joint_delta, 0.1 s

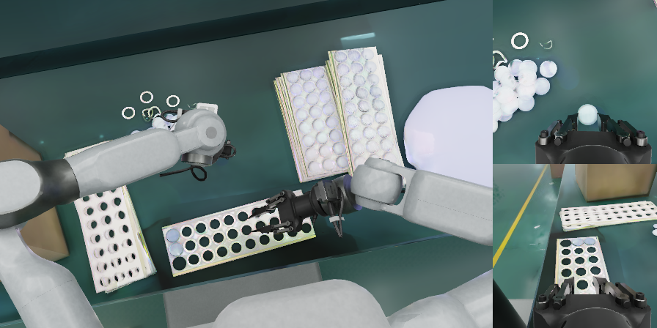R joints 23 12 -87 125 47 -7 -35, 274 -49 95, -3 78 -62, 100 3 -1, 31. L joints 146 69 -94 -94 -155 27 -57, 472 7 44, 20 -6 -98, -28 -96 0, 30. Camera 116 -1 1208, 26 -5 -96, -19 -98 0

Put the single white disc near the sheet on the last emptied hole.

L496491501483500493496491
